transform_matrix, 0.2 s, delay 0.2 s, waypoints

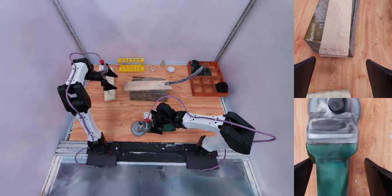R 144 -7 60, 2 72 -69, 100 3 5, 87. L 390 241 208, 12 -94 -32, -99 -10 -7, 87. Camera -116 13 857, 51 2 -86, 2 -100 -2
right matrix: -0.053 0.998 0.015 0.144 0.689 0.026 0.724 -0.007 0.722 0.049 -0.690 0.060; gripper: 0.087
left matrix: -0.033 -0.993 0.117 0.390 -0.328 -0.099 -0.940 0.241 0.944 -0.069 -0.322 0.208; gripper: 0.087

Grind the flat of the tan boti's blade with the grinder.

right matrix: 0.005 1.000 -0.003 0.135 0.773 -0.002 0.635 -0.035 0.635 -0.006 -0.773 0.142
left matrix: -0.031 -0.993 0.118 0.390 -0.326 -0.101 -0.940 0.240 0.945 -0.068 -0.321 0.208
